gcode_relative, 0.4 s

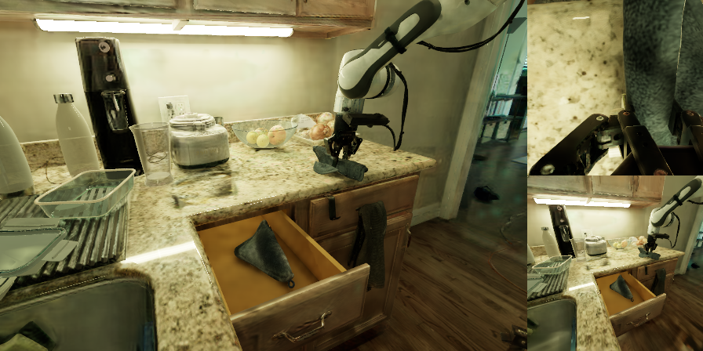R 660 22 23, 3 7 -100, 26 96 8, 32. Camera 104 699 314, 78 -51 -36, -56 -83 -3

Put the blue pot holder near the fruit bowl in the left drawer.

G91 G1 X-11.0 Y15.7 Z72.7 A0.3 B-0.1 C-0.4 S0.2
